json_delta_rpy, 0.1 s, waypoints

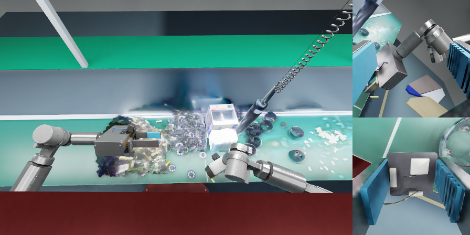R 203 -192 90, 0 -1 -100, 49 -87 1, 38. L 245 68 366, 0 -100 0, -71 0 70, 58. Base. Head 0 60. Camera 59 1 834, 50 0 -87, 0 -100 0

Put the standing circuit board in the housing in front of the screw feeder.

{"right": {"position": {"x": 20.1, "y": -19.9, "z": 0.0}, "rotation": {"roll": 0.1, "pitch": 0.1, "yaw": -15.1}, "grip": 0.37}, "left": {"position": {"x": 0.4, "y": 0.3, "z": 0.3}, "rotation": {"roll": 0.2, "pitch": 0.2, "yaw": -0.2}}, "base": {"forward": -0.6, "left": -0.9, "turn_left": 0.0}, "head": {"pan": 0.0, "tilt": -0.1}}
